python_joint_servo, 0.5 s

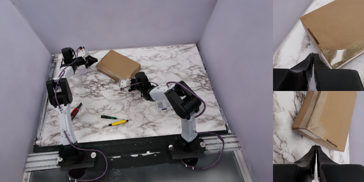R joints 34 112 57 27 -5 -62, 437 -34 68, 67 56 -49, 66 -14 74, 0. L joints 5 152 122 4 68 33, 631 213 77, 40 -90 -19, -92 -38 -13, 0. Camera -129 -25 949, 48 -3 -88, -9 -100 -2
right.servo_j([0.588, 1.957, 0.988, 0.474, -0.092, -1.081])
right.gripper.move(0.000)
left.servo_j([0.082, 2.656, 2.123, 0.075, 1.185, 0.573])
left.gripper.move(0.000)

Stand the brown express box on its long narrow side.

right.servo_j([0.593, 2.087, 1.021, 0.586, -0.094, -1.069])
left.servo_j([0.060, 2.686, 1.984, 0.328, 1.160, 0.466])
